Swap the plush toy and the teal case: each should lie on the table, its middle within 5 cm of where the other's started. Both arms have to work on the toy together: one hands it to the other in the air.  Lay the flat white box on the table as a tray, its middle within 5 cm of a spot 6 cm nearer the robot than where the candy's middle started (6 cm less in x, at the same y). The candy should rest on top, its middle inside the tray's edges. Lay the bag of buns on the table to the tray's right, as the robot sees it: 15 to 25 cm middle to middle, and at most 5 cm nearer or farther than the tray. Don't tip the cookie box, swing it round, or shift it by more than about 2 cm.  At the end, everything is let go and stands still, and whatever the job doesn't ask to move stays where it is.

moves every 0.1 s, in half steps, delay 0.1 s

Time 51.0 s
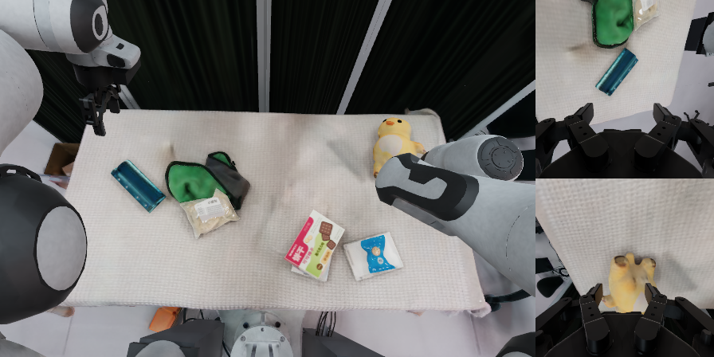C569 R595675331510594533401508510065e560548229 L407653348484591463509464407085e432558259

R337472527477434491520 L586546459519396519500
R330484535477426487512 L588546457517394519500
R332490535481420485500 L588546457515392519500
R335496531483418483500 L588546455513390517500
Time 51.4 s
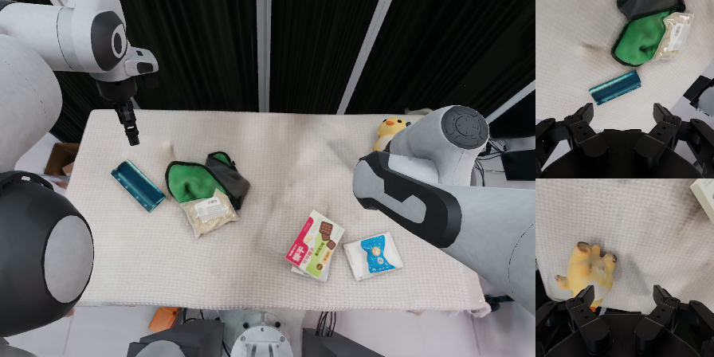C569 R567671335502596526404509474085e558546224 L419662346492593465558476422085e435557257

R339502521487418483500 L586546457511390517500
R341510515489418481500 L586544455509388518500
R342518503491418480500 L586544457507388516500
R342524497495418480500 L586544457505388516500
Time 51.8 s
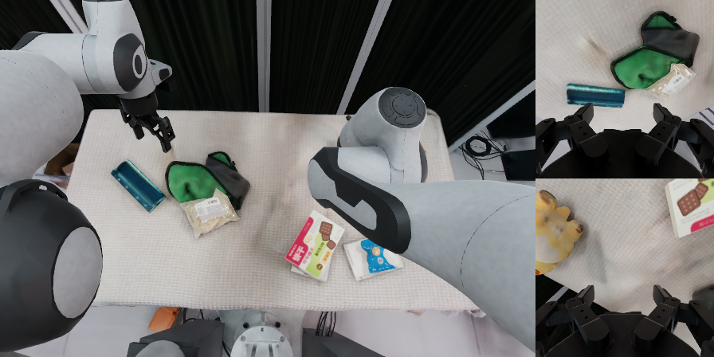C569 R539670335497598522423512438085e553546225 L430670343499594467592488463085e437556256

R343530484499418480500 L586542457503388516500
R343534476501418482500 L584542457501388514500
R346540466505420482500 L580558456499398512500
R346542462511420483500 L576572452497406510500
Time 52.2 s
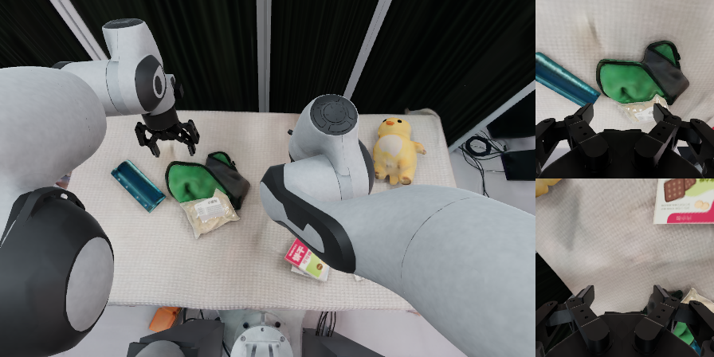C569 R513672329495598520455515412085e547548226 L442679339507595470599497515085e440556256

R349548454515420485500 L556572453498434506500
R353554442517420485500 L536570458498458502500
R360560429521420487500 L518546471500478500500
R363562419523420487500 L511524481500486498500
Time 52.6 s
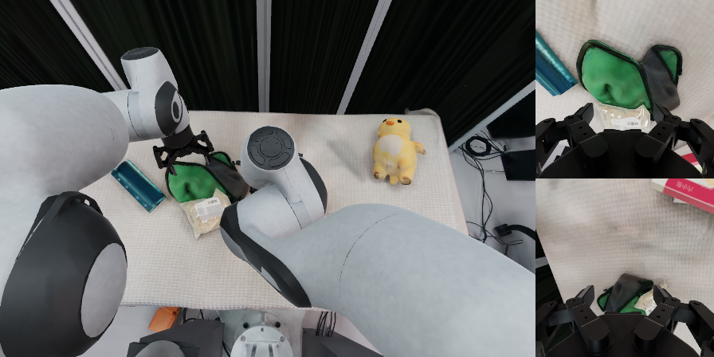C569 R488677320492596525493524403085e540549226 L448689334510595471593502538085e442557256

R371562415523424489500 L507508490500490496500
R377562414523428489500 L510498493500490496500
R404552433520446491500 L510498493500492496500
R429544454516460493500 L510498493500492496500
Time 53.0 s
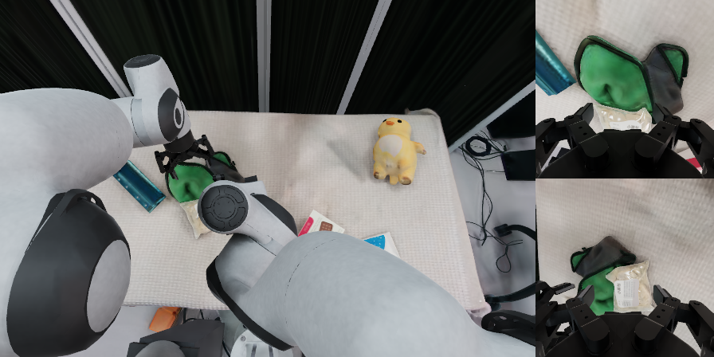C569 R468684306486594532530535411085e533551226 L448690333511595471592502540085e443557257

R463530482510478495500 L508498494500494496500
R486520501506488498500 L506498494
R499514512 L502498494
R501512516 L500496496
